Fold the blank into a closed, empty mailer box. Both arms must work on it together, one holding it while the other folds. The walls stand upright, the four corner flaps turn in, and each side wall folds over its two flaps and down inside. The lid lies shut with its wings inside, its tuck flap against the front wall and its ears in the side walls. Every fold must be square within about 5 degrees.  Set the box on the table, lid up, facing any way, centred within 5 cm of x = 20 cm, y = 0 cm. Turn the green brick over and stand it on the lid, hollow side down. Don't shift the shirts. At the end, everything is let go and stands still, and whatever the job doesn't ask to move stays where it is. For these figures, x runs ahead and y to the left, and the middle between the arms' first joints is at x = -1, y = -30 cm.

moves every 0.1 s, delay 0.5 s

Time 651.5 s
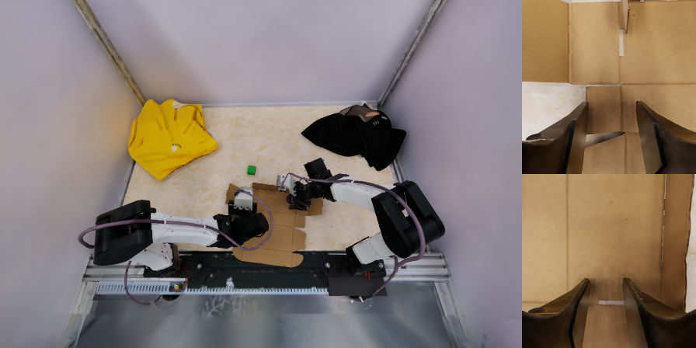C561 R522714335431572506511502599033 L481710328508558581599503488045

R516520486493503492500 L509494502504500497500
R516520486493503492500 L498495501
R516520486493503492500 L492496501
R516520486493503492500 L488497500
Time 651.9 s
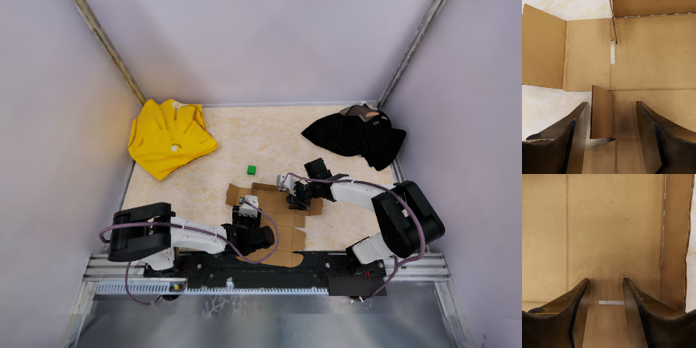C561 R522714335431572506511502599033 L485709328508543590599506489045

R516520486493504492500 L490498498
R516520486493503492500 L495497497503501500500
R516520486493503492500 L498497496
R516520486493503492500 L497499495503501500500
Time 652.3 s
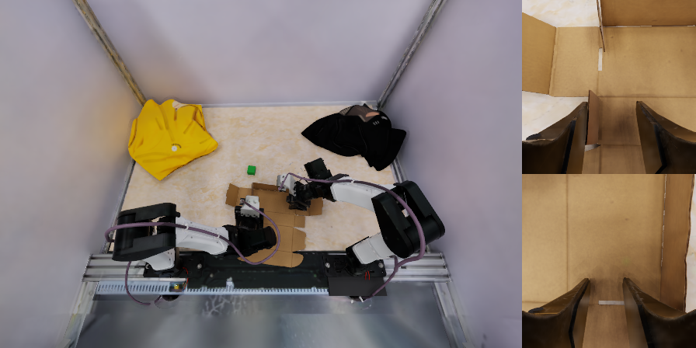C561 R522714335431572506511502599033 L487709328509540591599501490045

R516520486493503492500 L497501494
R516520486493503492500 L497502493
R516520486493503492500 L499501495502501500482
R516520486493503492500 L500500497502501500482
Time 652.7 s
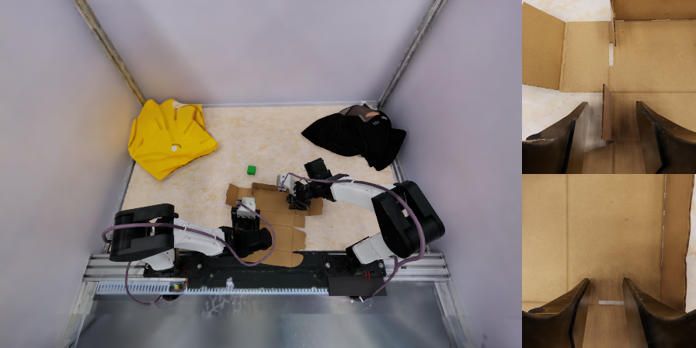C561 R522714335431572506511502599033 L484710328509539592599501490045

R516520486493503492500 L499500498501500501486
R516520486493503492500 L499500498
R516520486493503492500 L500499498
R516520486493503492500 L499499498
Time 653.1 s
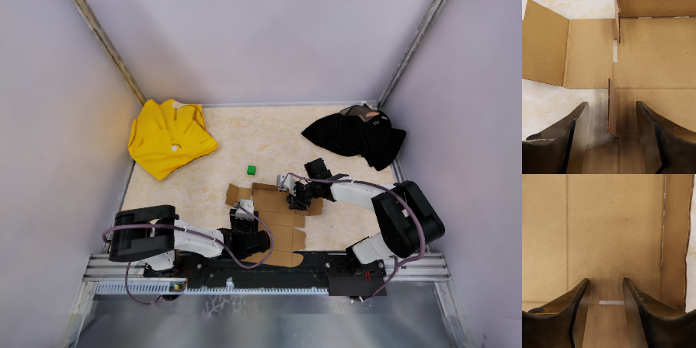C561 R522714335431572506511502599033 L483710327509538592599501489042

R516520486493503492500
R516520486493503492500 L499500499500501502488
R516520486493503492500 L500499500500500501488
R516520486493503492500 L501499500500500500491
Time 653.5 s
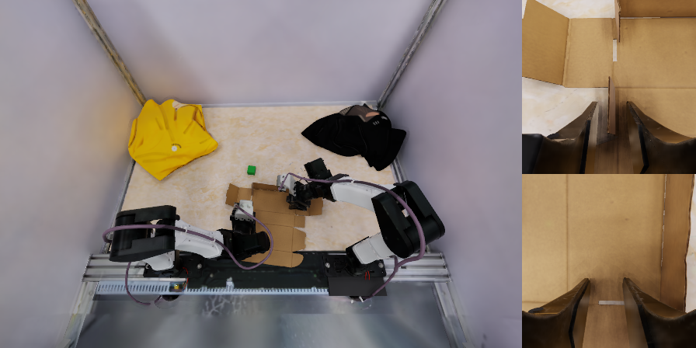C561 R522714335431572506511502599033 L483711327510537592599500490026

R516520486493503492500
R516520486493503492500 L502499500
R516520486493503492500 L502499500
R516520486493503492500 L503499500500500499485
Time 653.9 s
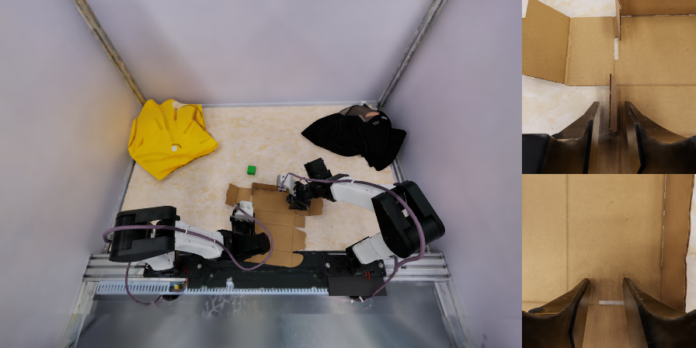C561 R522714335431572506511502599033 L483711326509537592599502489019

R516520486493503492500 L502499500500500499485
R516520486493503492500 L502499500500500499492
R517520486493504491500 L498501501
R517520486493504491500 L498501501
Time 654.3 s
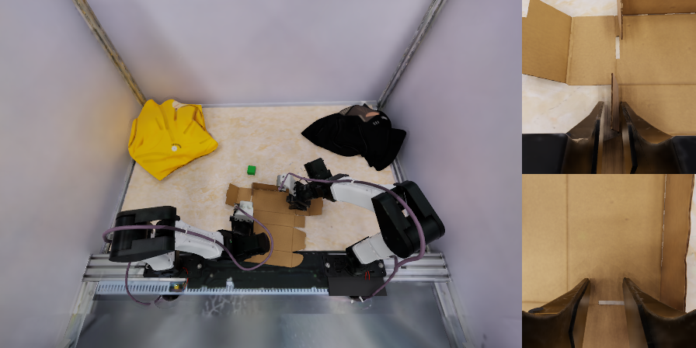C561 R522714335431572506511502599033 L482711326509537592599503489015

R517520486493504491500 L498501501
R517520486493504491500
R517520486493504491500
R517520486493504491500
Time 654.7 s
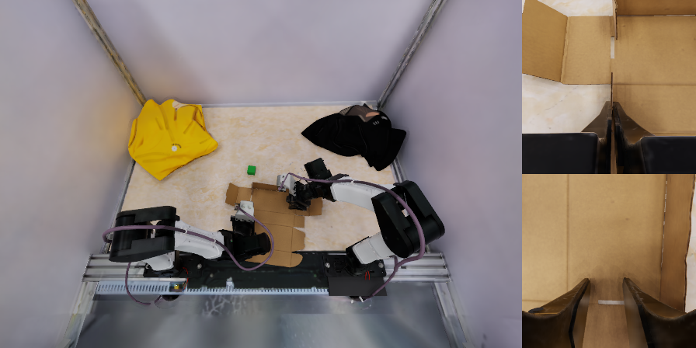C561 R522714335430572506511502599033 L483710326510537592599501489001

R517520486493504491500
R517520486493504491500
R517520486493504491500
R517520486493504491500
R517520486493504491500
R517520486493504491500 L499498501489501502499
R517520486493504491500 L500496503478501503499
R517520486493504491500 L501495504468501504499
R517520486493504491500 L500495504462501505499
R517520486493504491500 L501496503460501504499
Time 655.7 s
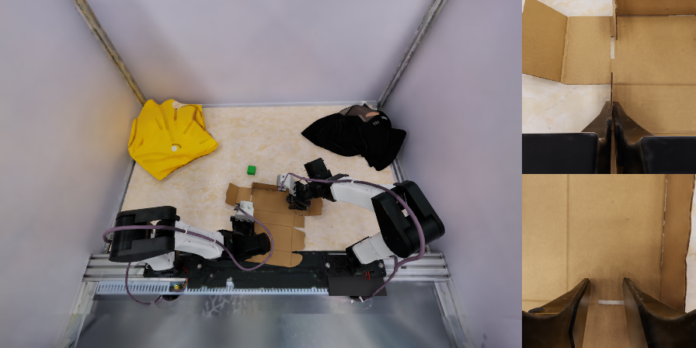C561 R522714335430572506511502599033 L483710326510537593599501489001

R516520485493503491500 L501496501459501503499
R516520485493503491500 L500498501458500502499
R516520485493503491500 L501499501458500503499
R516520485493503491500 L501501500458501503499
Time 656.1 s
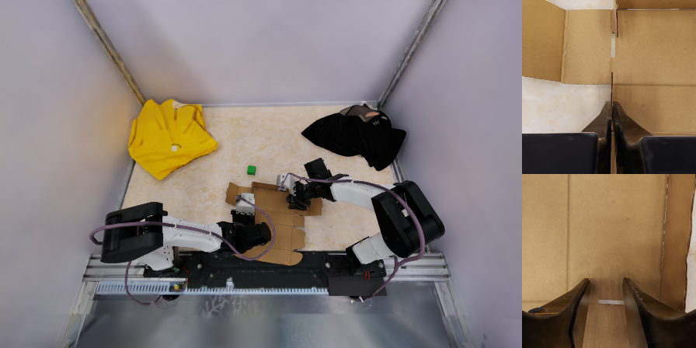C561 R522714336430572506511502599033 L483709328508552585599502489001

R516520485493503491500 L501502499458500503499
R516520485493503491500 L501502499458500502499
R516520485493503492500 L501504498458500502499
R516520485493503491500 L501505498458499502499
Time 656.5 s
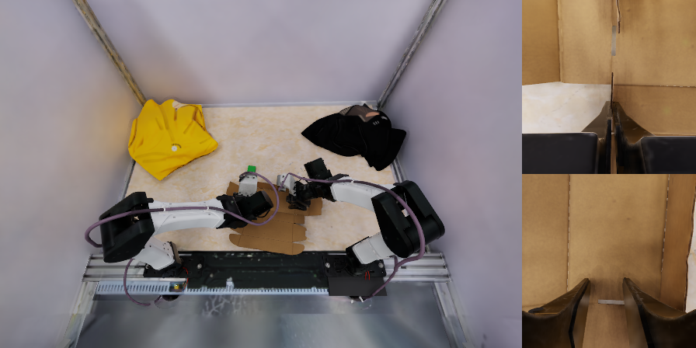C561 R522714336431572507511502599033 L484708331505580560599502489001

R516520485493503491500 L501506498458499501499
R516520485493503491500 L501508497457499501499
R516520485493503491500 L501509497457499501499
R517520485493503491500 L501507494468499500499
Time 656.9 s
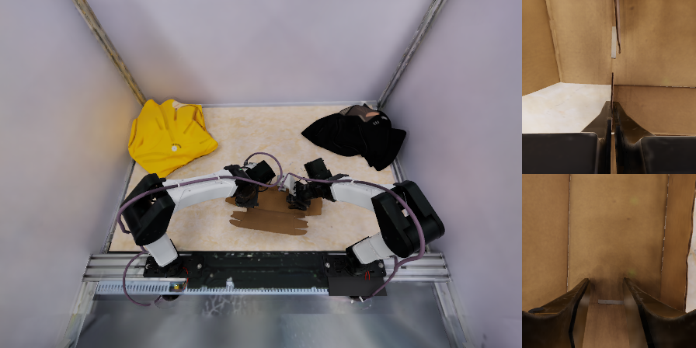C561 R522714336431572507511502599033 L484708334500597526599503488001

R517520485493503491500 L500505491480499500499
R516520485493503491500 L500502487489499499499
R516520485493503492500 L500501488492499500499
R516520485493503491500 L500502489492499500500
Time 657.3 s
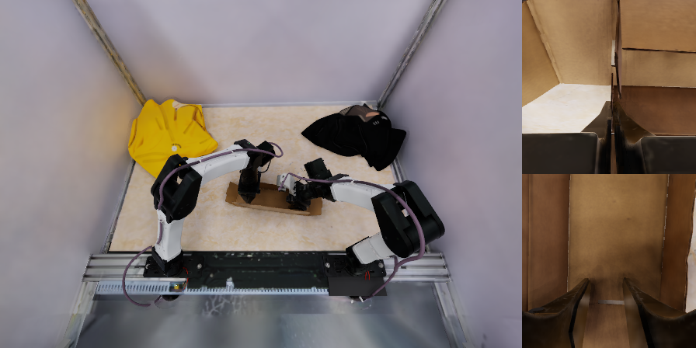C561 R522714336431572507511502599033 L484709337496599488599503488001

R516520485493503491500 L500502489492499500499
R516520485493503491500 L500502489492499500500
R516520485493503491500 L500501488493499500500
R516520485493503491500 L500501489493499500517
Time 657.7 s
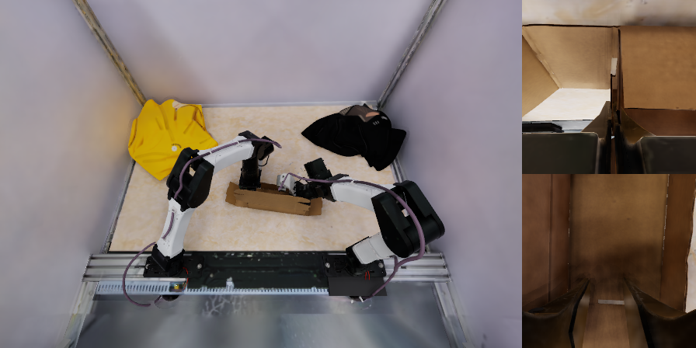C561 R522714336431572507511501599033 L485711339496596473599501489001

R517520485493503491500 L500502488493499500517
R516520485493503491500 L500501489493498500515
R516520485493503491500 L501499491495498500500
R516520485493503491500 L501497496497499500500
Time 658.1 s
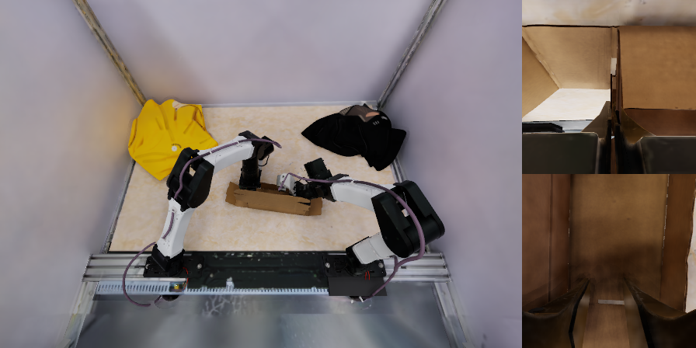C561 R522714336431572507511501599033 L485711339496596473599501488001

R516520485493503491500 L501497496
R516520485493503491500 L501497496
R516520485493503491500 L501482500
R516520485493503491500 L501468505
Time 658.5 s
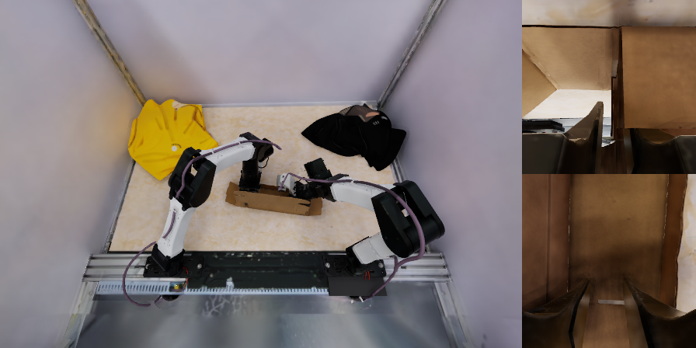C561 R522714336431572507511501599033 L484712337495595469599501488017

R516520485493503491500 L502455508
R516520485493503491500 L501450510
R517520485493503491500 L491459518508500500513
R516520485493503491500 L481470525515499500513
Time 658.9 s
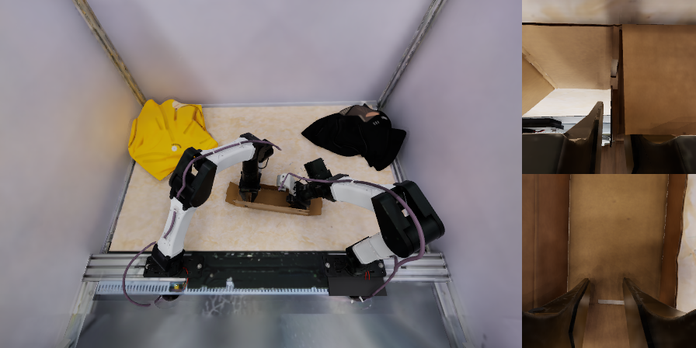C561 R522714336431572507511501599033 L484712336495594466599501489017

R516520485493503491500 L480482523514500500510
R516520485493503491500 L474486524516500500531
R516520485493503492500 L474490524516501498531
R516520485493503491500 L472495521515501499522
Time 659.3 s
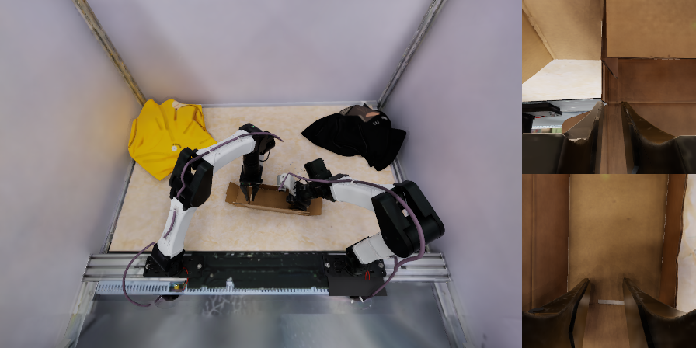C561 R522714336431572507511501599033 L487701338497594466599499489018

R516520485493503491500 L475496523515502498500
R516520485493503491500 L484495523515502498500
R517520485493503491500 L488496522514502498531
R516520485493503491500 L490497520513502498531
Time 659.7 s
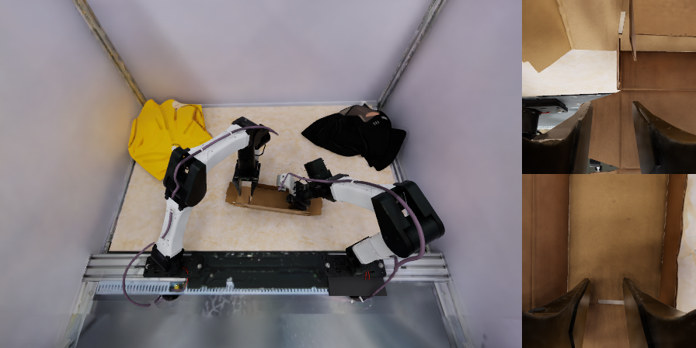C561 R522714336431572507511501599033 L482698340497595470600501491048

R516520485493503491500 L489498519512501498522
R516520485493503492500 L488497520512501498500
R516520485493503491500 L488496521512501498500
R516520485493503491500 L489496520512501499500
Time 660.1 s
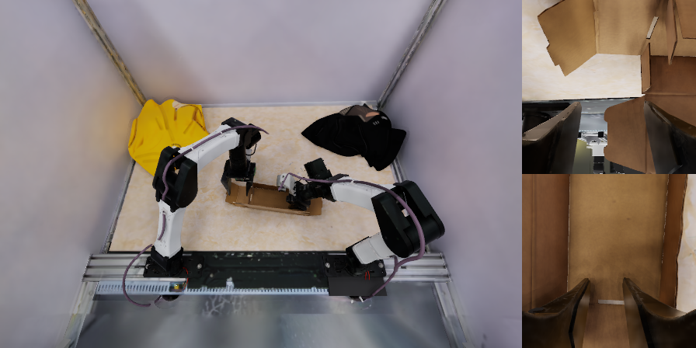C561 R522714336431572507511501599033 L475699342497596473600501491063

R516520485493503491500 L490496519512501499500
R517520485493503491500 L492494518512501499500
R516520485493503491500 L494493517511501499500
R516520485493503491500 L495491517511501499500
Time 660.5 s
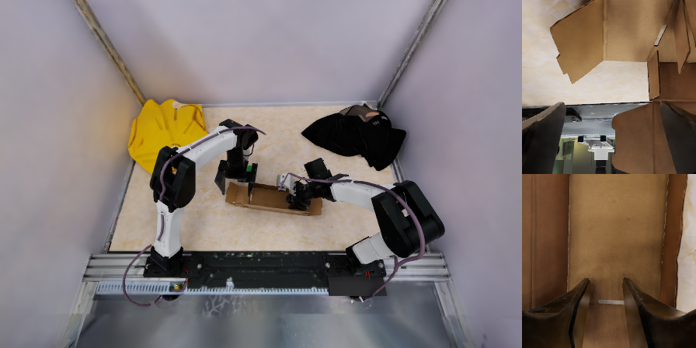C561 R522714336431572507511501599033 L473701343497597474600500491090

R516520485493503491500 L496491517511501499500
R516520485493503491500 L496491516511501499500
R516520485493503491500 L496491516511501499500
R516520485493503491500 L496491514509501499500
